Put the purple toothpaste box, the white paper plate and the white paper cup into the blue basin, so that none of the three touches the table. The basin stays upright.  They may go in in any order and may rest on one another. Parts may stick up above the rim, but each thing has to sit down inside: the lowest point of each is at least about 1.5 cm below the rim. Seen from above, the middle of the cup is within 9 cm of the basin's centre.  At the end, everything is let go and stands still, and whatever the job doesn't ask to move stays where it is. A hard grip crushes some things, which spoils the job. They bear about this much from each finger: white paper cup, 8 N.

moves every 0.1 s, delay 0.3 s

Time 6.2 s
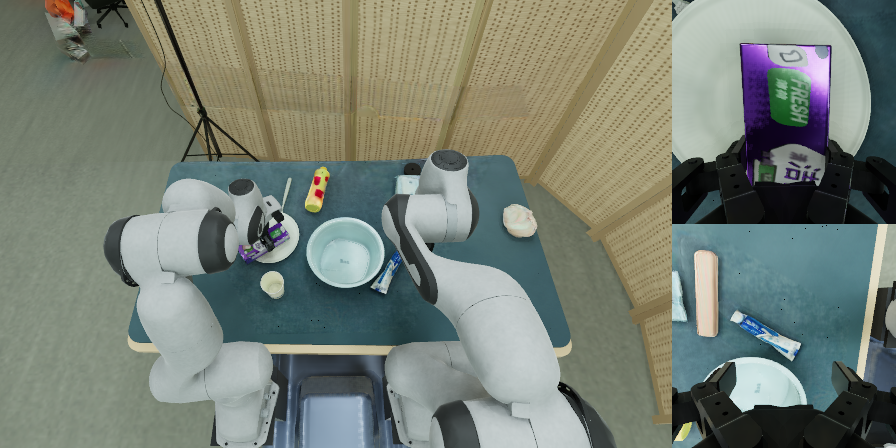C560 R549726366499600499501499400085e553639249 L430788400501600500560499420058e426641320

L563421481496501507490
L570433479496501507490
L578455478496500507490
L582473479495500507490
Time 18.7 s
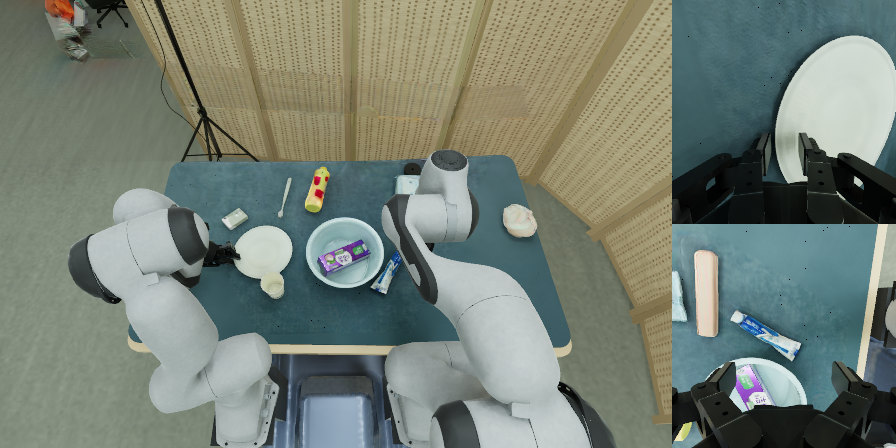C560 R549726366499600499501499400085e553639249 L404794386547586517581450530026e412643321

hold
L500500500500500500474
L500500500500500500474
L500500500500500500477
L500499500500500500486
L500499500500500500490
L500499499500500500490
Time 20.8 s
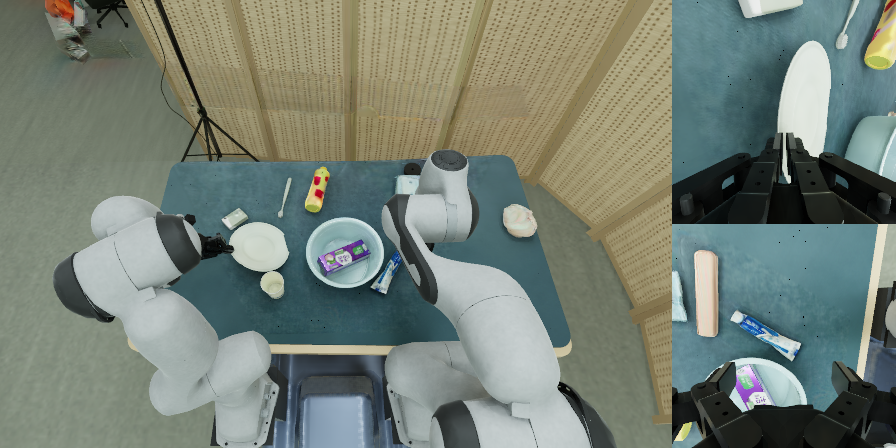C560 R549726366499600499501499400085e553639249 L403768388568568526564427525002e413638308

L570445487500509495500
L588469483499509497498
L597485480498508497498
L598493480499506497498
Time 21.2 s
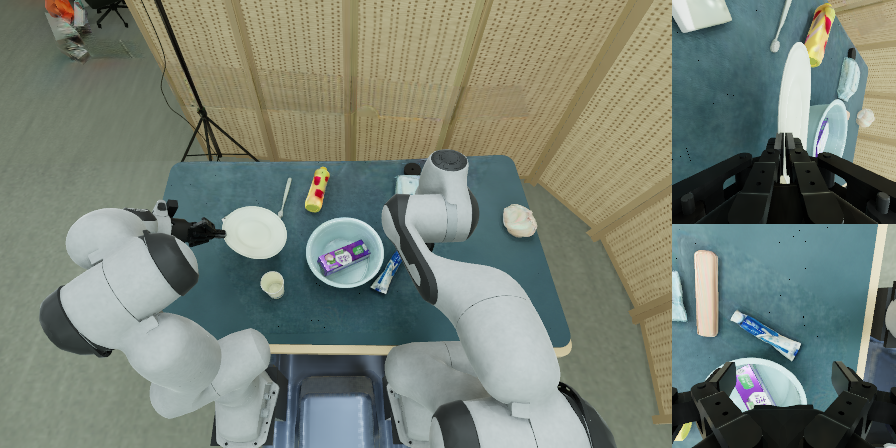C560 R549726366499600499501499400085e553639249 L410748389574562525559421518002e417634298

L594496481499504498498
L590497482500504498498
L588496483500504499498
L583500485501504499498
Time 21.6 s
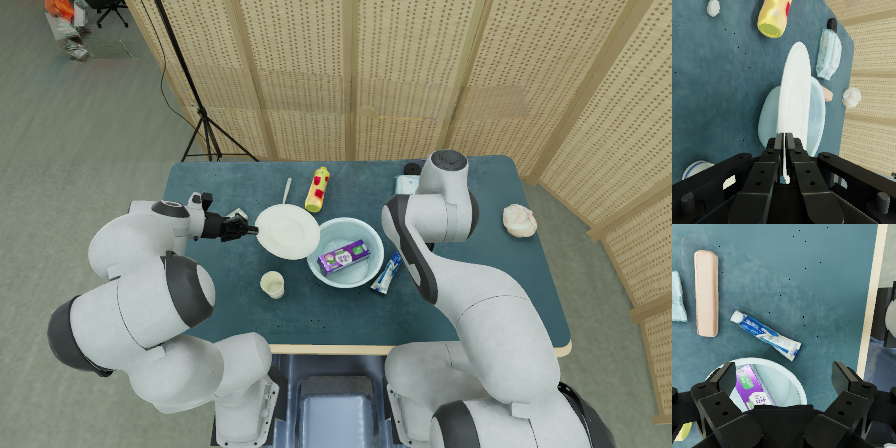C560 R549726366499600499501499400085e553639249 L443746386579558517557419513002e425632289

L577505486501504499498
L555514488500503499498
L535522491
L514519495
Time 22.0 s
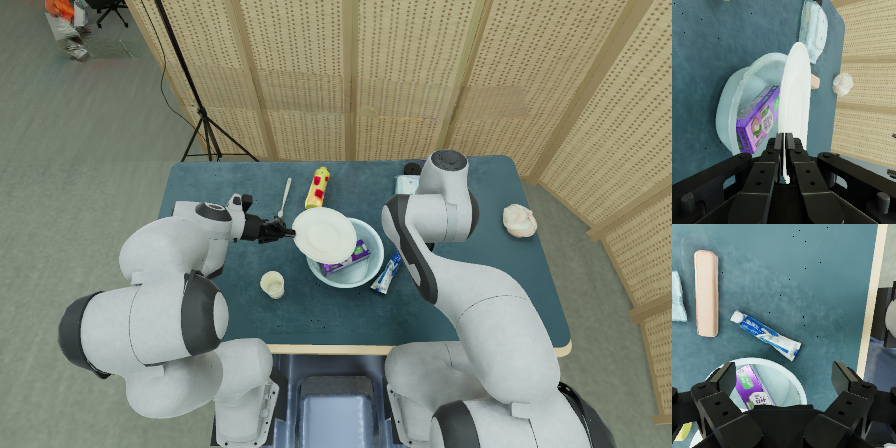C560 R549726366499600499501499400085e553639249 L467746383581556514556417509002e429632287

L503514498
L499507499
L498502500
hold
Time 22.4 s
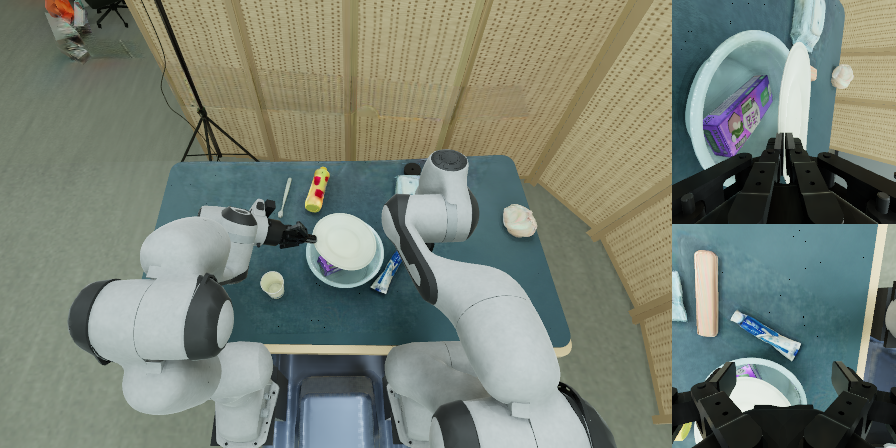C560 R549726366499600499501499400085e553639249 L476751381582556512555417510002e430632289

hold
hold
hold
hold
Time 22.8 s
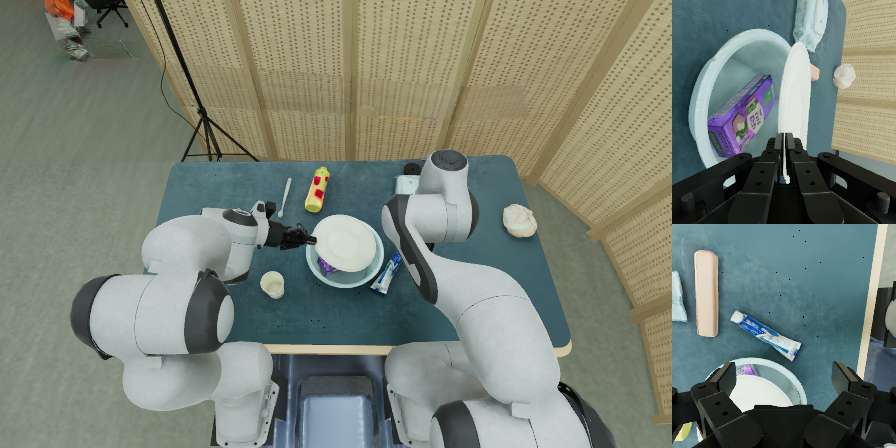C560 R549726366499600499501499400085e553639249 L476752381582556512556417509002e430632290

hold
hold
hold
hold
hold
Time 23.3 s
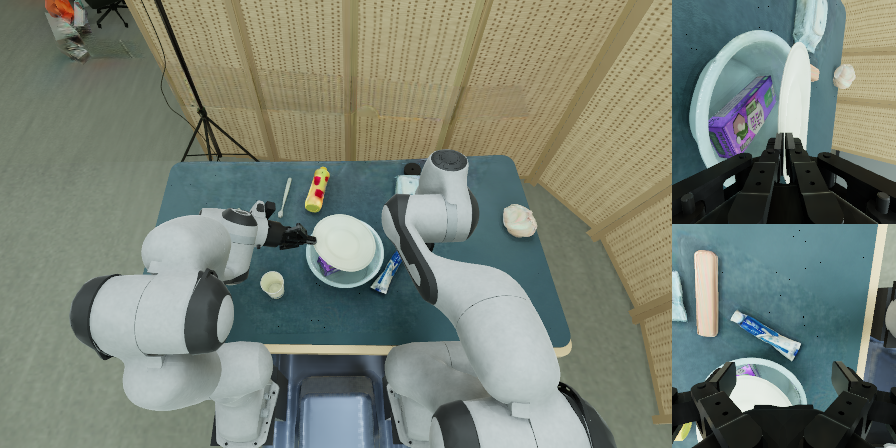C560 R549726366499600499501499400085e553639249 L475752381582556512556417509002e430632290

L499514498501502499498
L497529498
L497539498
L498546499
L499542501
L500535503
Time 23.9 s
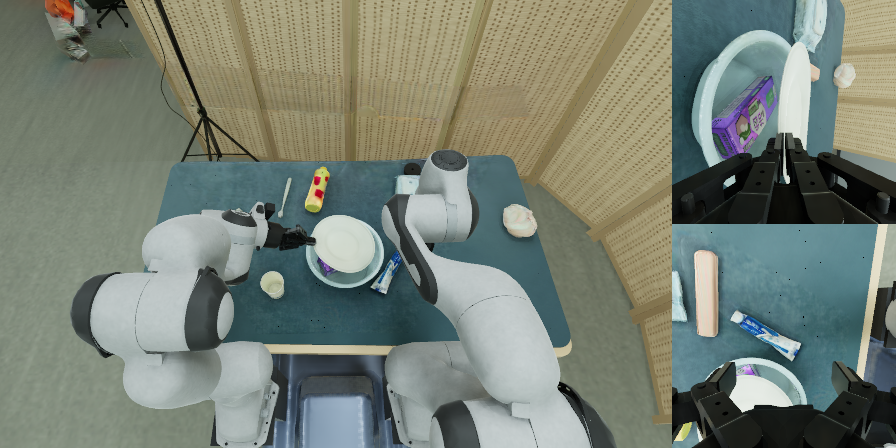C560 R549726366499600499501499400085e553639249 L475755381582556513555417507002e429633294

L500523506
L500513508
L500508508
L500505507
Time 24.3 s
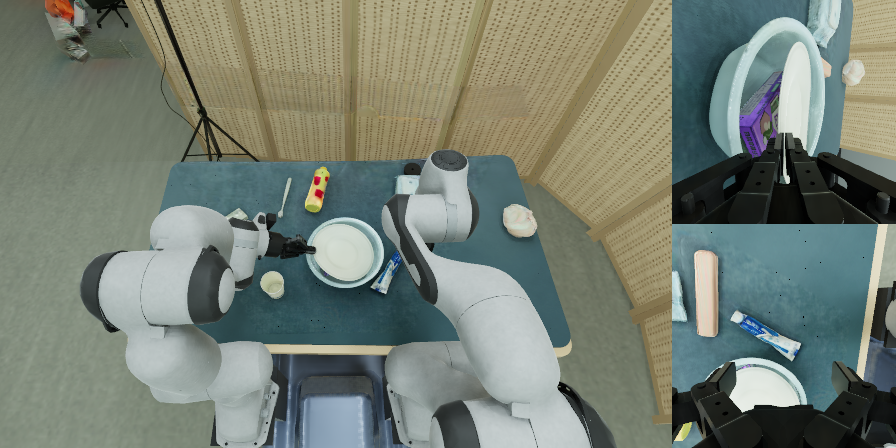C560 R549726366499600499501499400085e553639249 L475765379582555512555417507002e428634302

L500505506500500500514
L500505506499500500514
L500505505499500500511
L500505503
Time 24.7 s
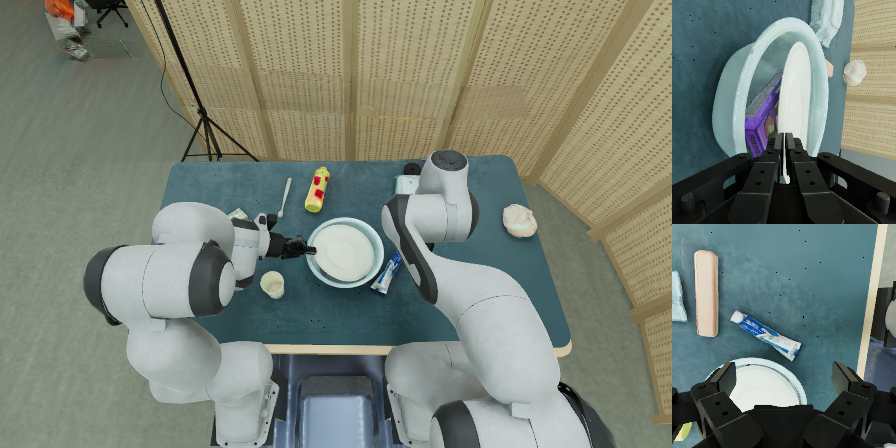C560 R549726366499600499501499400085e553639249 L475766380583555512555417507005e428635304

L500503502
hold
hold
hold
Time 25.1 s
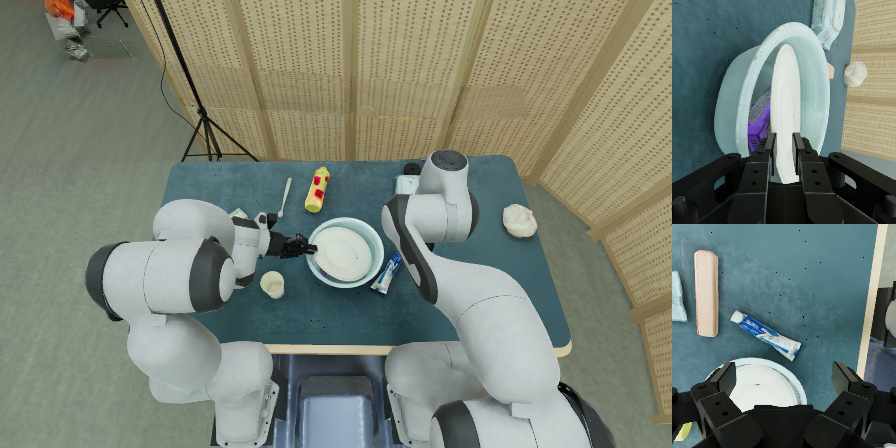C560 R549726366499600499501499400085e553639249 L474767381583555511555417508016e428635306

L500499498
L500499498
L500499498
L500499498
L500499498
L500499498
L500499498
L500499498
L500499498
L499499498
L499499498
hold
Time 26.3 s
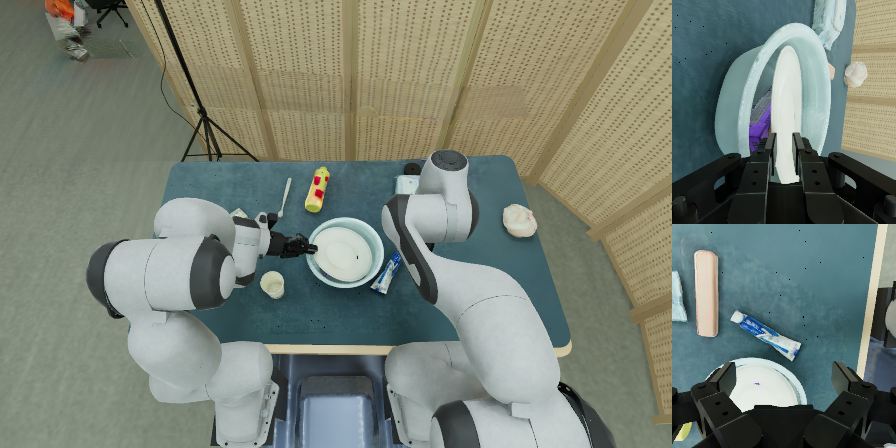C560 R549726366499600499501499400085e553639249 L475767381583555511555417508016e428635307

hold
hold
hold
hold
hold
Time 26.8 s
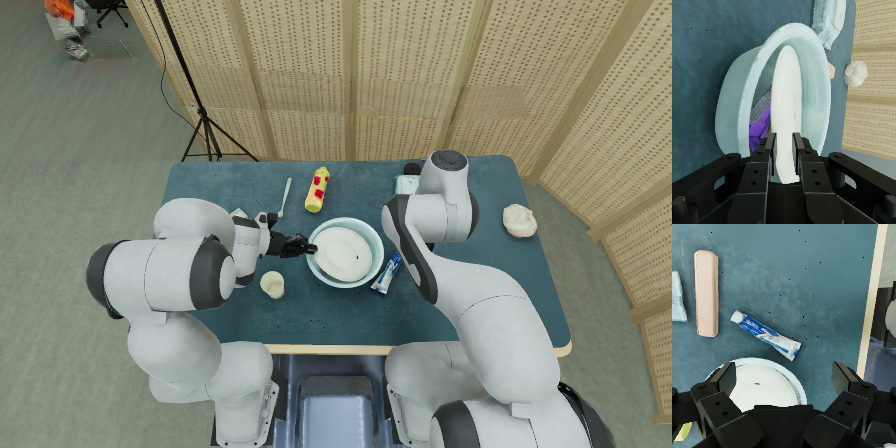C560 R549726366499600499501499400085e553639249 L475767381583555511555417507016e428635306

hold
hold
hold
L492499500
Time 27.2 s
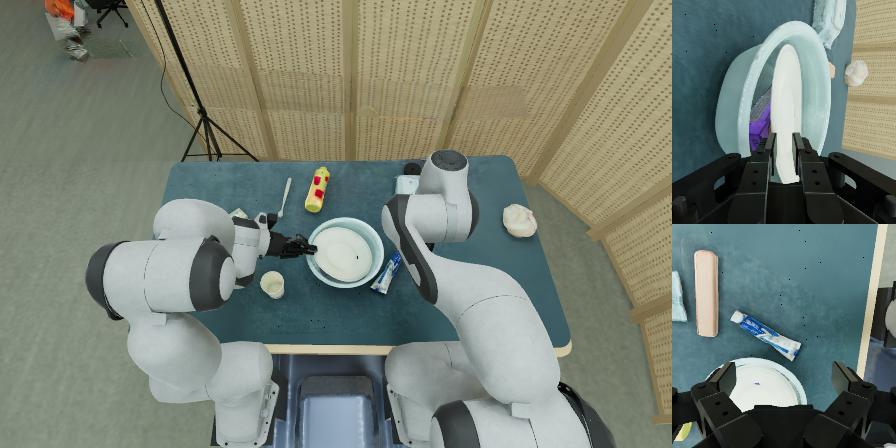C560 R549726366499600499501499400085e553639249 L474767381583555511555417507016e427635306

L484498498
L469486496502501500500
L458475493503502500500
L452476487514510500513
L451482482524518500513
L453491477533525500520
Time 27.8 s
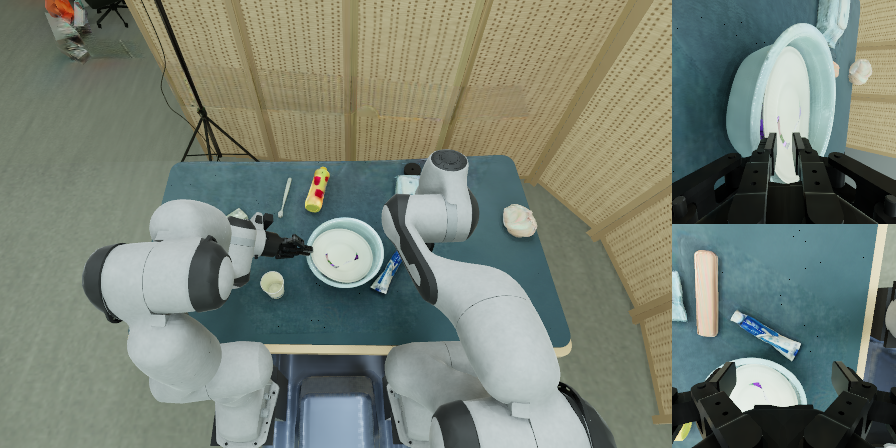C560 R549726366499600499501499400085e553639249 L468766380581557510557418505016e426635304

L456498474537529500512
L457502475538531500521
L457503476539532500514
L456503477539532500522
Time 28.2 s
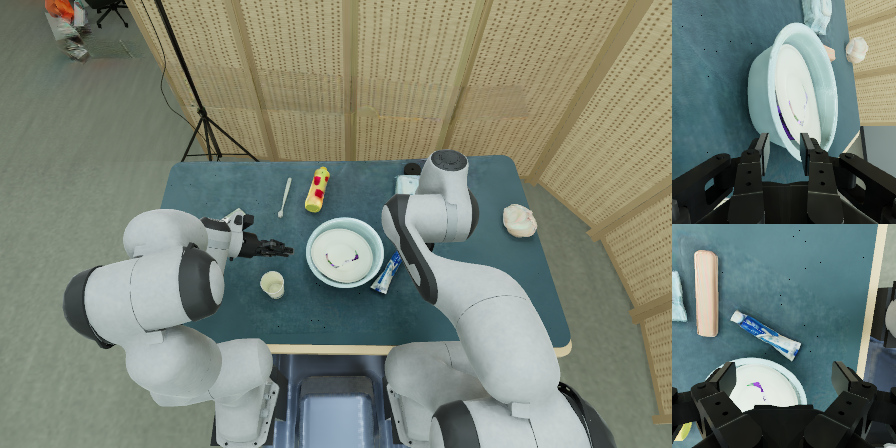C560 R549726366499600499501499400085e553639249 L451763374581558508557425465037e423633298

L456503478539532500516
L456504479539532500519
L455504480539532500511
L457504483537531500523
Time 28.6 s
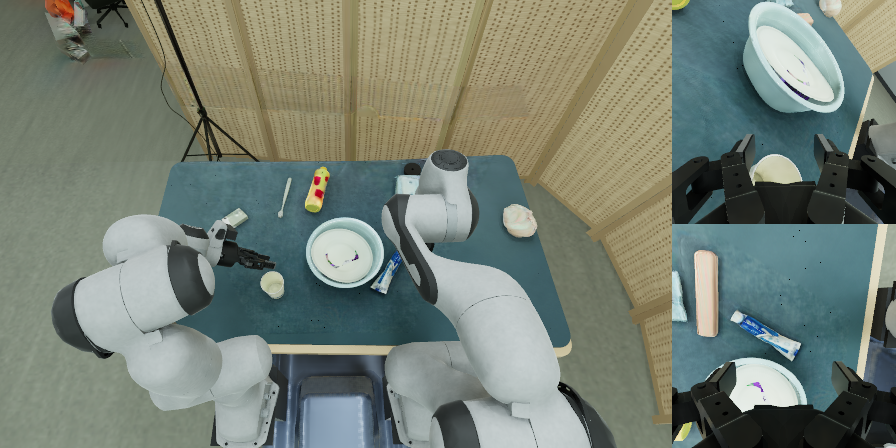C560 R549726366499600499501499400085e553639249 L439764367581558505543446428061e421633297

L458504485536529499515
L465504489529524499513
L472503491523520498506
L483502495514513497500
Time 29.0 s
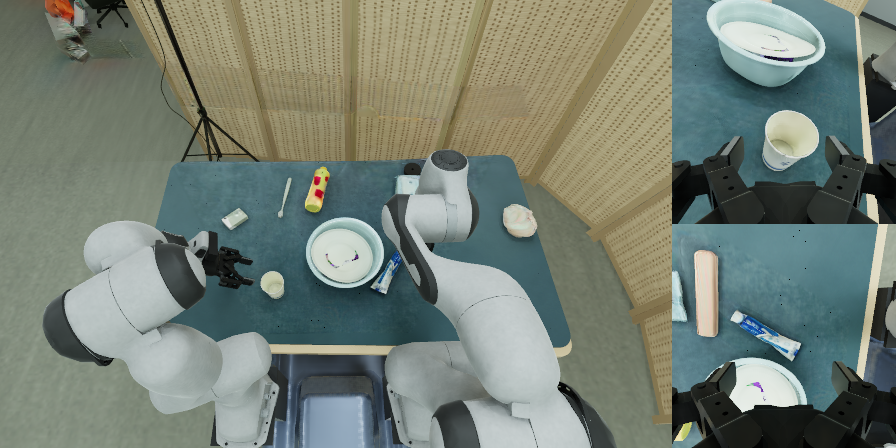C560 R549726366499600499501499400085e553639249 L426765360579561503518480404079e418633296

L491501499508508497500
L495501501503505496500
L497501502501503496500
L497501502501502497500
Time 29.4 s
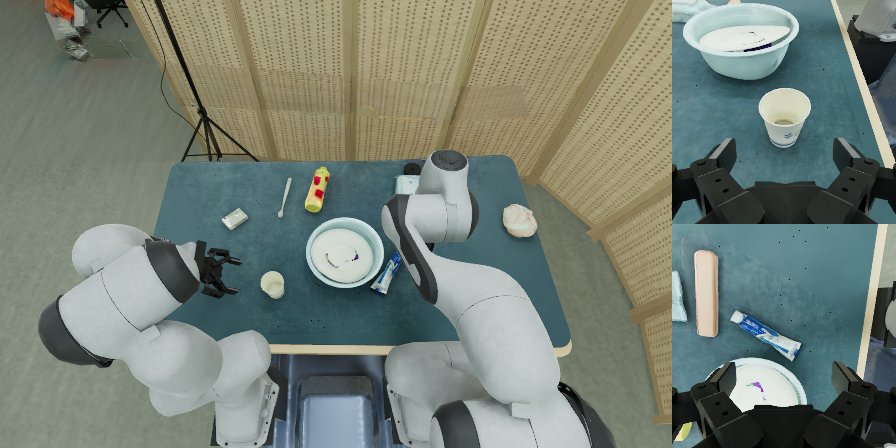C560 R549726366499600499501499400085e553639249 L420766357579561502504499400085e416634296

L497501502500502497500
L497501502500502497500
L497501502
L498501501
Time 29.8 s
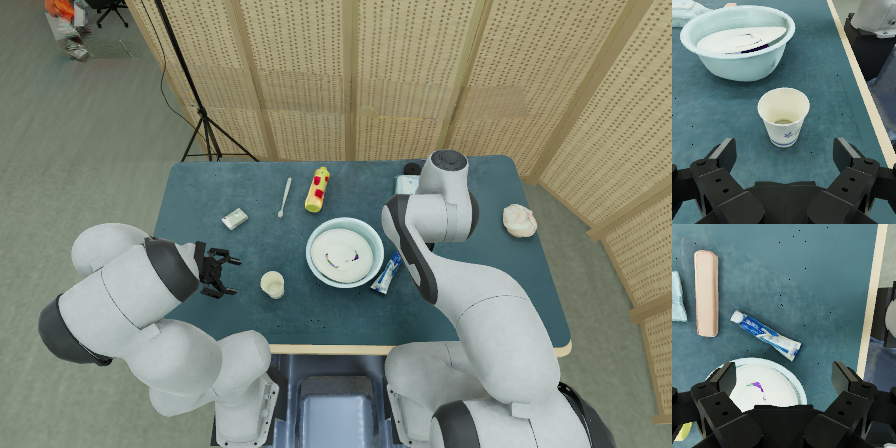C560 R549726366499600499501499400085e553639249 L420766358580560501501500400085e415634298

hold
hold
L502499500
L502498500
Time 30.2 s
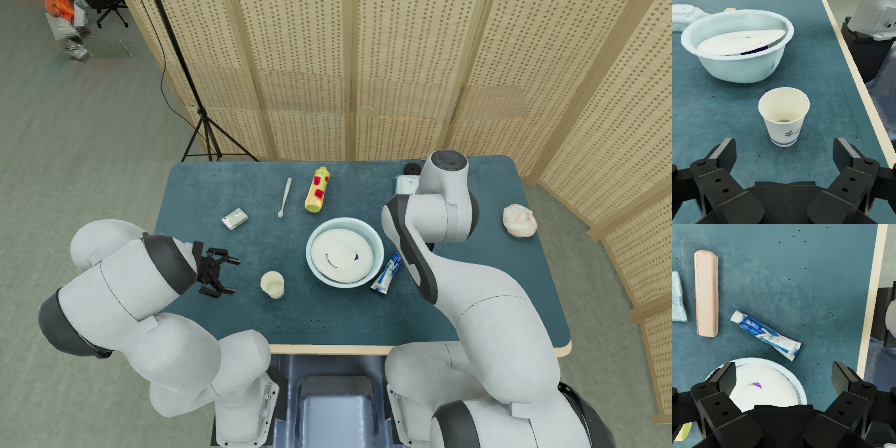C560 R549726366499600499501499400085e553639249 L418766358581559500500500400085e414635300

L501498500
hold
hold
hold
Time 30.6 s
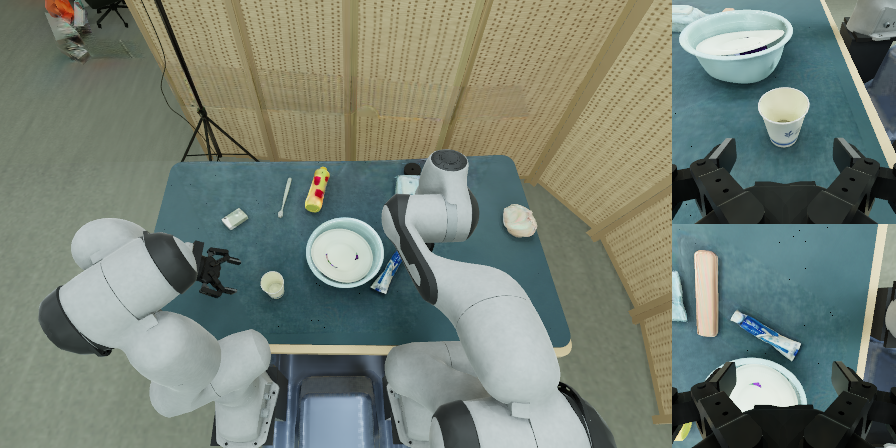C560 R549726366499600499501499400085e553639249 L419766358581559500500500400085e414635301

hold
L512516499
L524533499
L534544499
L540551500
L540549499
L537545500
L534541501
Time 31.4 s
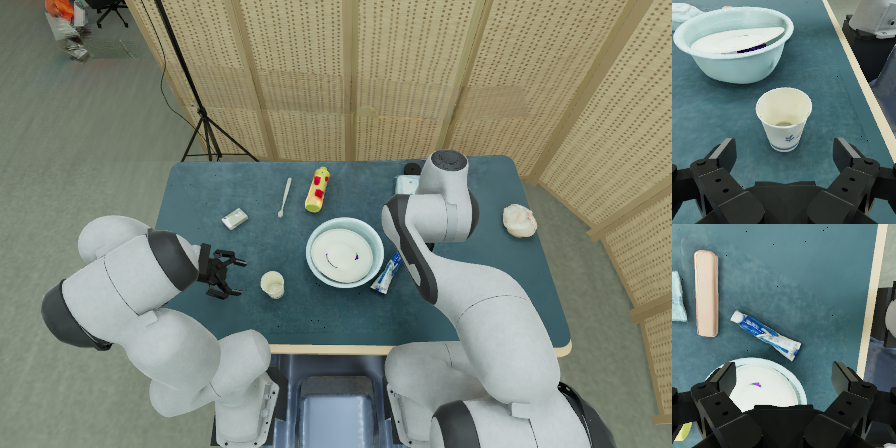C560 R549726366499600499501499400085e553639249 L426773358581558500500500400085e414636304

L533539501
L527534500
L522529499
L513522499
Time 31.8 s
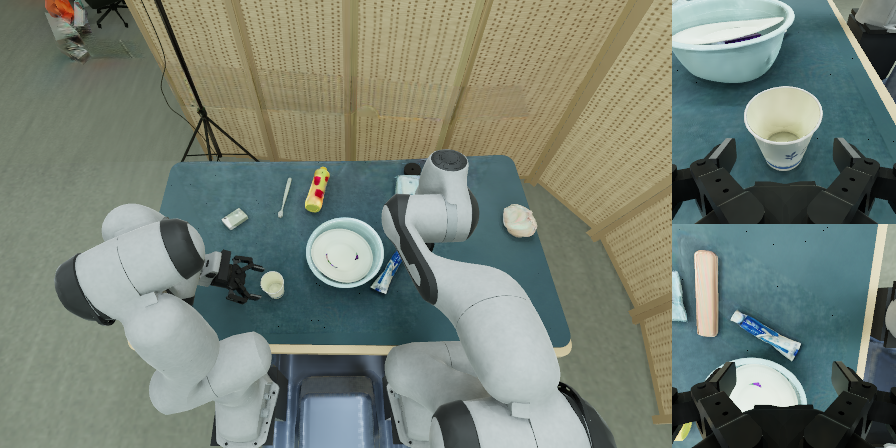C560 R549726366499600499501499400085e553639249 L437782358582557500499500400085e414639313

L506517499500498503500
L502513500500498503500
L500511500501498503500
L501510499
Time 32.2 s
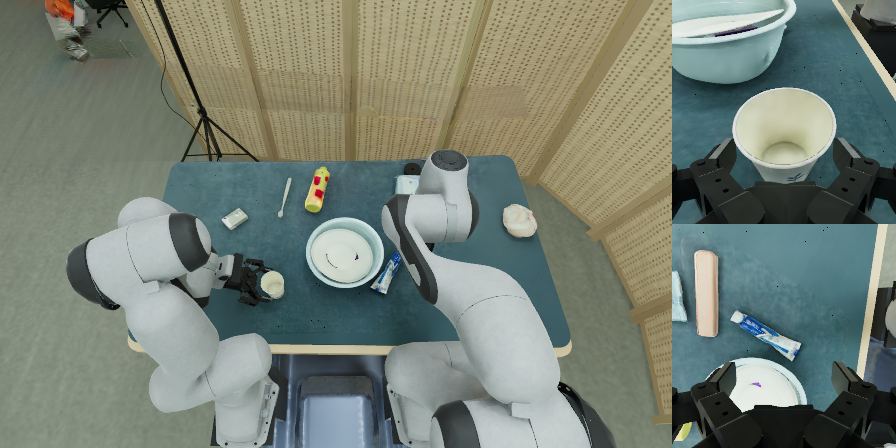C560 R549726366499600499501499400085e553639249 L442787358582557499499500400085e414641318

L501510499
L501509498
L501507498
L500504499
